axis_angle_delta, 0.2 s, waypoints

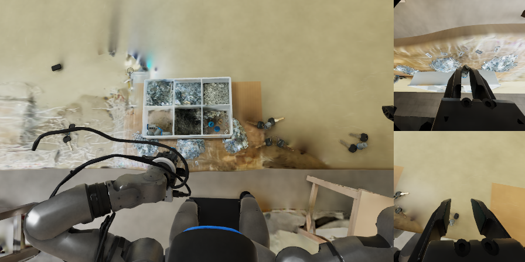R 327 -390 129, 63 11 -77, 18 -98 0, 36. L 235 119 28, 49 -5 -87, 11 99 1, 13. Camera 150 6 701, 21 6 -97, 1 -100 -6

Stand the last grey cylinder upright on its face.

right position: 0.0 0.0 0.0; rotation: 0.07 0.52 0.85 0.7; gripper: 3.6
left position: -0.3 -0.5 2.9; rotation: -0.15 0.99 -0.02 0.9; gripper: 0.0
